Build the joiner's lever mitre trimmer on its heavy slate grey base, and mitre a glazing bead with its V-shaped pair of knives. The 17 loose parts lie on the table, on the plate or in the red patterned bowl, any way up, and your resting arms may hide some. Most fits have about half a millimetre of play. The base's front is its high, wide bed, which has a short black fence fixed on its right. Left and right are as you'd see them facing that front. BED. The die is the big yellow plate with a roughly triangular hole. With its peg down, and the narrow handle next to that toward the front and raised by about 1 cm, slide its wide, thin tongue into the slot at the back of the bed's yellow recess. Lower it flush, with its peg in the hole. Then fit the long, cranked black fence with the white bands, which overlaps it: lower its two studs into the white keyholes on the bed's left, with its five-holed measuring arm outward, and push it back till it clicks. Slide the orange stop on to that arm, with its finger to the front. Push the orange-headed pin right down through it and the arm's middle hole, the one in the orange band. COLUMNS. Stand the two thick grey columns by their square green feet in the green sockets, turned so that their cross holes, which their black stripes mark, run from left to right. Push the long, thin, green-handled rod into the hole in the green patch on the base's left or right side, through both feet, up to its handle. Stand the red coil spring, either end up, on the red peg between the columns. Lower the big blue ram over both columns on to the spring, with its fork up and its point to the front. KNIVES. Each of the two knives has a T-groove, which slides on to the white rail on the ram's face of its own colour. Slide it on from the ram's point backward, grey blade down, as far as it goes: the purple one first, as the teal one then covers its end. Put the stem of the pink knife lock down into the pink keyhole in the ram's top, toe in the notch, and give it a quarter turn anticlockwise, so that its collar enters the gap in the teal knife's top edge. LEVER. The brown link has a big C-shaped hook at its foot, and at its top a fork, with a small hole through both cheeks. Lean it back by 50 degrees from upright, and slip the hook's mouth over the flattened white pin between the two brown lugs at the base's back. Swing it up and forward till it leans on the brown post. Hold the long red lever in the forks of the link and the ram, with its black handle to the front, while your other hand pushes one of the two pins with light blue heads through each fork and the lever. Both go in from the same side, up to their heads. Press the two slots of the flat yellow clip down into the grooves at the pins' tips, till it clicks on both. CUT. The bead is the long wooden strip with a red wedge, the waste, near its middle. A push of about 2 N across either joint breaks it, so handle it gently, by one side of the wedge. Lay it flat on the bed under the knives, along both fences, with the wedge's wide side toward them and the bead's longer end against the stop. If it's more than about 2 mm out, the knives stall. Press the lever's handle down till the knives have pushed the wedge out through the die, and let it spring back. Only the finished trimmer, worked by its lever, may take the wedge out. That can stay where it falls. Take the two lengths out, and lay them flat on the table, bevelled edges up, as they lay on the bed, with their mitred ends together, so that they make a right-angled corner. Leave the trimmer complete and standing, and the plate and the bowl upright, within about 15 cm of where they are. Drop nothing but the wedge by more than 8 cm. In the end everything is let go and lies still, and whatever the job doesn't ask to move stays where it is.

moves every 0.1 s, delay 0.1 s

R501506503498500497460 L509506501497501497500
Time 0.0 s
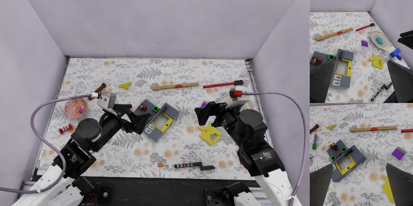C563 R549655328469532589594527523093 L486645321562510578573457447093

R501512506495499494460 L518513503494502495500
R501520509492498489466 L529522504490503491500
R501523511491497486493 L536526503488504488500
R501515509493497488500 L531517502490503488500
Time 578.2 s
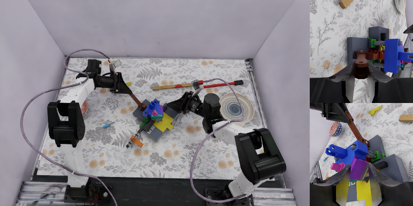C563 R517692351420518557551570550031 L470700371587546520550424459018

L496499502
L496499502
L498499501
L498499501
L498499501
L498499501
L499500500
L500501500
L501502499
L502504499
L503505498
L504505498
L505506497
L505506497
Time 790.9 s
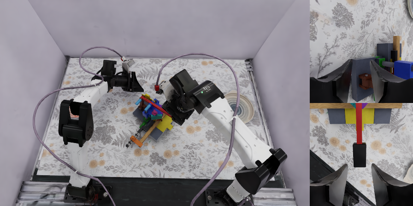C563 R523674324473594522563499578045 L483706378582551528557434451032

R494518506
R493509507502499503500
R491506507503499503500
R490506506502499503500
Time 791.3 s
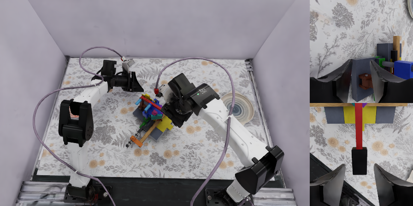C563 R523680325474594521563500578050 L483706378582551528557434451032

R491506504502499502500
R491506503
R491507504
R492507504
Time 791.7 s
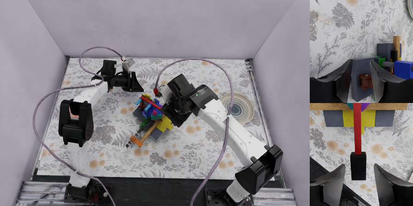C563 R522682326474594522563500578050 L483706378582551528557434451032

R492507504
R492508504
R493507503
R493506503
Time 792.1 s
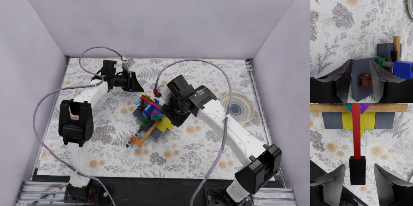C563 R522683326473594522563499578050 L483706378582551528557434451032

R493503502
R494502502
R494502501
R494502501
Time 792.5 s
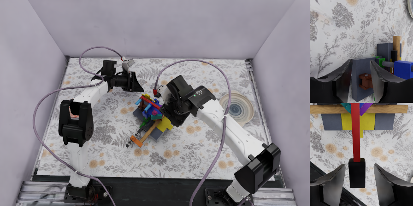C563 R521684327473594523563499578050 L483706378582551528557434451032

R495502500
R496501500
R497500499
hold
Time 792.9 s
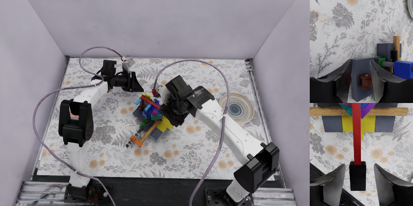C563 R520685327473593523563499578050 L483706378582551528557434451032

hold
hold
hold
R500500500500500500460
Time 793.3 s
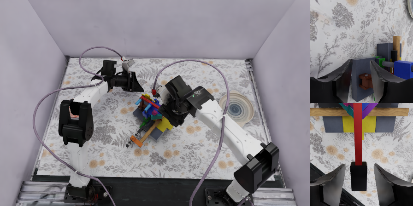C563 R520685327472593523563499578050 L483706378582551528557434451032

R500500500500500500460
R500500500500500500462
R501500500500500500476
R500500500500500500476
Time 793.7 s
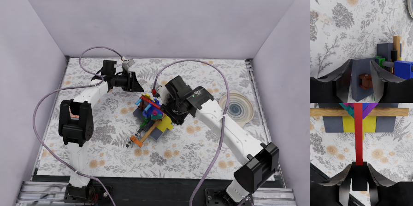C563 R520685327472593523563499578026 L483706378582551528557434451032

R500500500500500500476
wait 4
R501502501501500501490
R502504502502500503490
R502507502503500504490
R503508501504500505490
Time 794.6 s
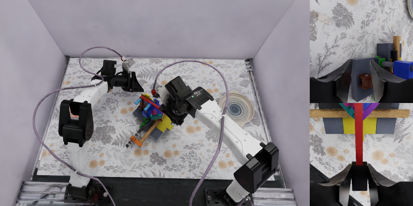C563 R520686327471593523563500578026 L483706378582551528557434451032

R502506501505500506490
R502506501505500507490
R501507501505500507490
R501507501505500507490
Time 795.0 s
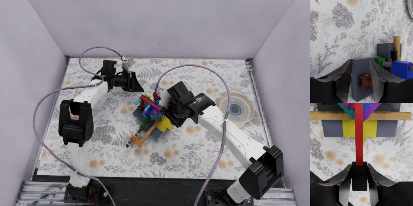C563 R520689327467590527562499578026 L483706378582551528557434451032

R501507501505500508490
R501508502505500508490
R501509501505500508490
R501509501505500508490
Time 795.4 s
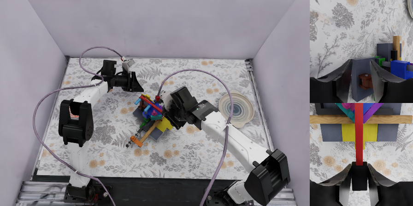C563 R519693327462587532562499578026 L483706378582551528557434451032

R500509501505500509490
R500509502505500509490
R499509502505500509490
R499509502506500509490
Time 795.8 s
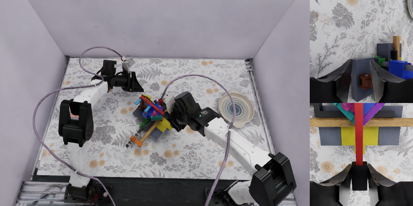C563 R519697327456582537563499578026 L483706378582551528557434451032

R499508502505500508490
R500507502505500508490
R500503502503500506490
R500503502503500505490
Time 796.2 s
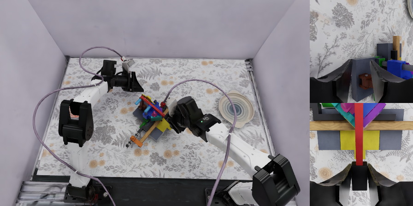C563 R519701328451577541563499578026 L483706378582551528557434451032

R500503502503500505490
R501502501503500505490
R501503501503500505490
R501504501503499505490
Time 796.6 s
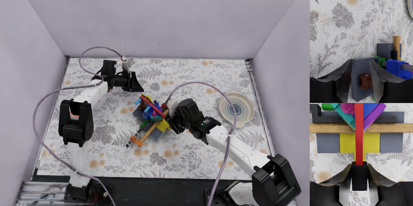C563 R518702328448574543563499578026 L483706378582551528557434451032

R501504501503499504490
R502504501502499503490
R502503500
R502504500
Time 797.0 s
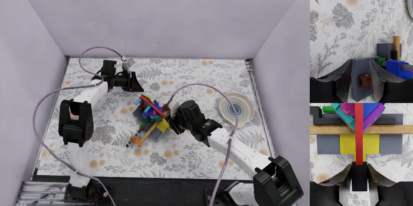C563 R518702328446571545563499578026 L483706378582551528557434451032

R502504500
R502504500
R502504500
R502504500
R502498499497499497490
R502493497495499494490
R503485496492499490490
R506480497490500487490
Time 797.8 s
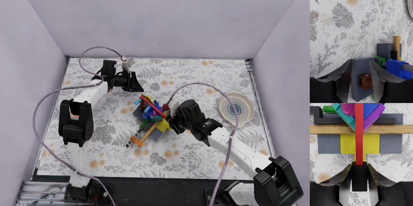C563 R518701328447573543563500578026 L483706378582551528557434451032

R506476497489500485490
R506475497490499484490
R506474498490499483490
R505473498491499483490
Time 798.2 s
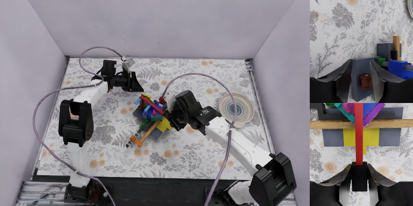C563 R519694327456583534563502577026 L483706378582551528557434451032

R505476498492499485490
R504480499493499487490
R504486499495498490490
R504490499496498492490
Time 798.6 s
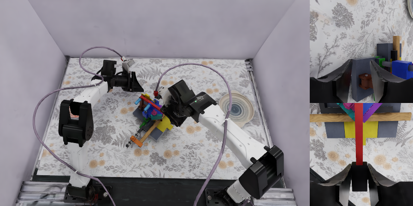C563 R519687327467591525564502577026 L483706378582551528557434451032

R504494499499498495490
R503497500500498496490
R503499500500498497490
R503499500500498497490
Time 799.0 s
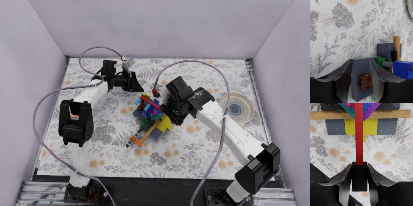C563 R519685327470592523564502577026 L483706378582551528557434451032

R503499500500498497490
R503499500500498497490
R503500500
R502501500
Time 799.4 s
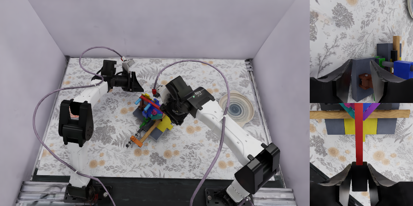C563 R519685327470593523563501577026 L483706378582551528557434451032

R502501499
R501501499
R501501499
R501501499
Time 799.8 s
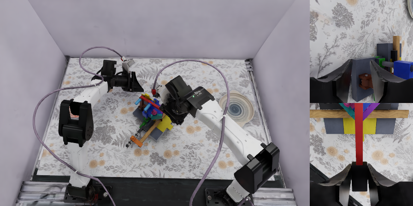C563 R519685327471593523562500578026 L483706378582551528557434451032

R501501499
R501501499
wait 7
R500500500500500500517
R500499500500500500517
R500499500500500500516
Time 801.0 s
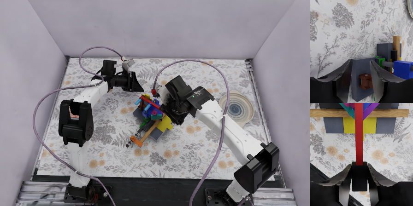C563 R520685327472593522562500578033 L483706378582551528557434451032

R498496502
R497492503503500503500
R497491503504500503500
R497491503504500503500
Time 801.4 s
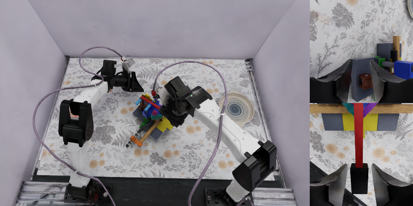C563 R521687326474594520562500578042 L483706378582551528557434451032

R497492503504500503500
R497492503503500503500
R497492503503500503500
R498493502503500502500
R498494501
R499496501
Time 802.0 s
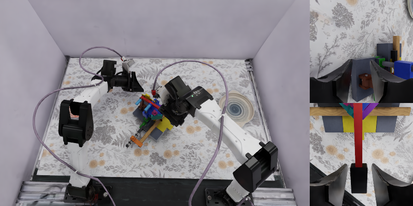C563 R520685327472593522562500578042 L483706378582551528557434451032

hold
R500502500
R500502500
R500502500
R500502500
R500502500
R500502500
R500502500
R500502500
R500502500
R500502500
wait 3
R501497499
R503492498
R506486497
R509481497
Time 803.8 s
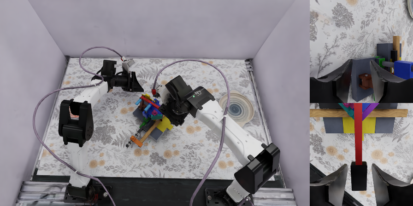C563 R520684327472593524562499578042 L483706378582550528557434451032

R510479495
R512479494
R509481491499499500500
R507484490499497500500
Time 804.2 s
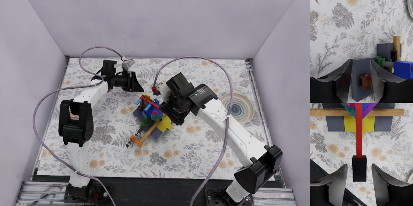C563 R520679327471593524562499578042 L483706378582550528557434451032

R505486490500496500500
R503486492500494500500
R500487493501493500500
R498487494501492501500
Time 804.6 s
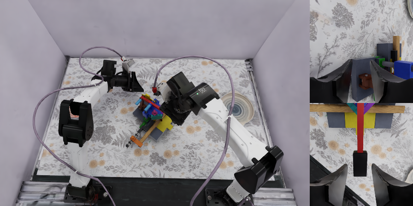C563 R521677326472593523561498579042 L483706378582550528557434451032

R496491493501491501500
R494492491500489500500
R492493491500488500500
R491493491499488501500
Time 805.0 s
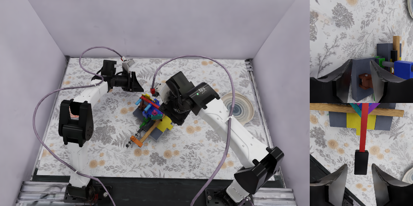C563 R520675325471593523556497583042 L483706378582550528557434451032

R490496492499487500500
R491499492498487500500
R490500492498486499500
R490500492498486499500
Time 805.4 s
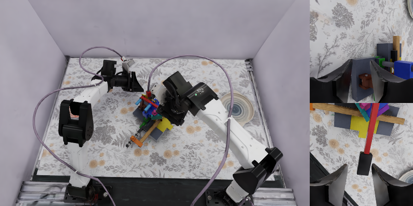C563 R517674324469592522547495588042 L483706378582550528557434451032

R489500492499486500500
R489500492499486500500
R489500492499485500500
R488500492499485499500
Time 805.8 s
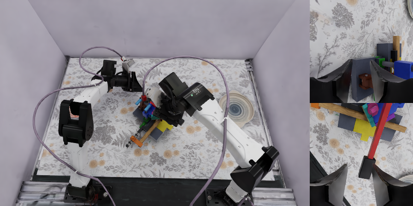C563 R514673323467593519537494593042 L483706378582550528557434451032

R487500492499484499500
R487501492499484499500
R487501491499484499500
R488501492499483499500
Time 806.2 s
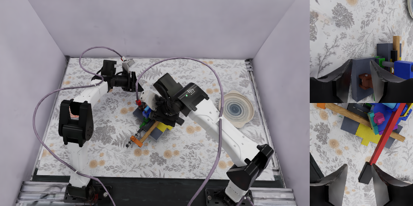C563 R510673322466593516524492597042 L483706378582550528557434451032

R487501491499482499500
R486502491499481499500
R484503491499479498500
R482504490499477498500
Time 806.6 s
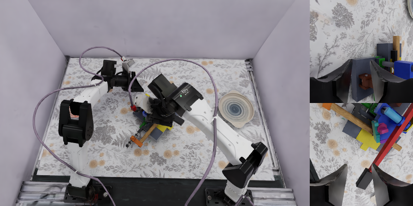C563 R505674322465593512510490599042 L483706378582550528557434451032

R479506490500475498500
R479508489500473497500
R479510490500472496500
R478512491501471496500
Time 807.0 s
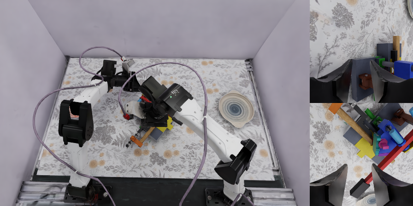C563 R498675321465593507488488598042 L483706378582550528557434451032

R480515491500470496500
R482518490500470495500
R482520491500470495500
R483522492500470494500
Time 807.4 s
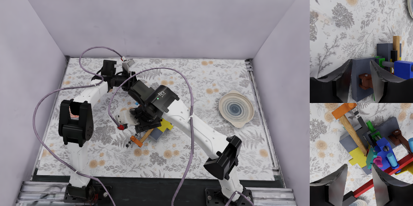C563 R491680320468595501462486591042 L483706378582550528557434451032

R486526492499471494500
R489528493498472494500
R495530492497475493500
R497529493496477494500
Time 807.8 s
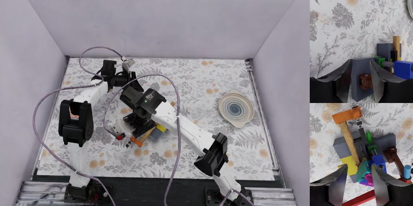C563 R486688320474596495439487579042 L483706378582550528557434451032

R502527493495481495500
R506524494494485495500
R509521494493489496500
R511521493492492496500
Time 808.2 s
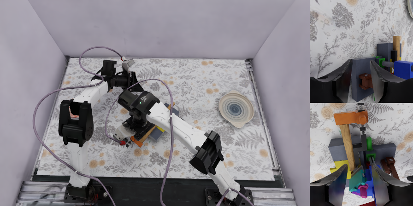C563 R485694320479597491427490568042 L483706378582550528557434451032

R512521491491495496500
R511519491492496496500
R510516492493497497500
R509514494493498498500
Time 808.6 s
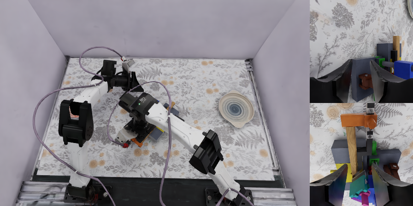C563 R486698319483598487423495564042 L483706378582550528557434451032

R510514494493498499500
R510512494493499499500
R510510495493499499500
R508504496495500500500
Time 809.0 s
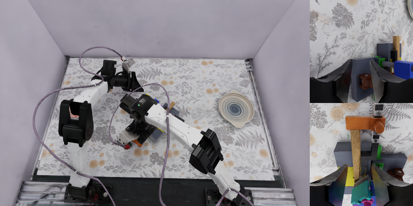C563 R488702317485598484422498562042 L483706378582550528557434451032

R506501497495500501500
R506501496495500501500
R506500496495500501500
R506500496495500501500
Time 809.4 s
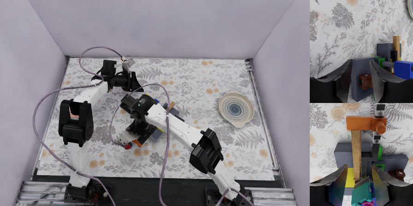C563 R488703317485597483422499562042 L483706378582550528557434451032

R506499497496500500500
R504498497
R502497497
R501497497
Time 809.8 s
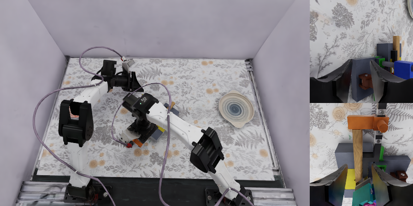C563 R489703318484597481422500563042 L483706378582550528557434451032

R502497497
R502497498
R502498499
R501498499
